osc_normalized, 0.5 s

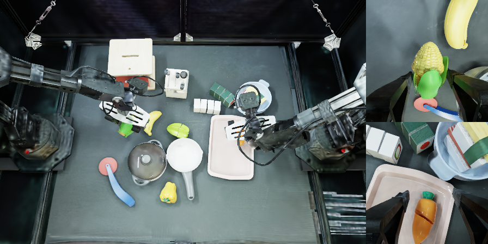R 66 -196 54, 62 6 -78, 21 -97 9, 60. L 43 181 60, -1 3 -100, -41 -91 -2, 48. Camera -303 7 900, 40 -1 -92, 0 -100 1

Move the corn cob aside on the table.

[0.000, 0.000, 0.000, 0.000, 0.000, 0.000, -1.00, -0.003, -0.003, 0.016, -0.012, 0.008, 0.002, -0.27]
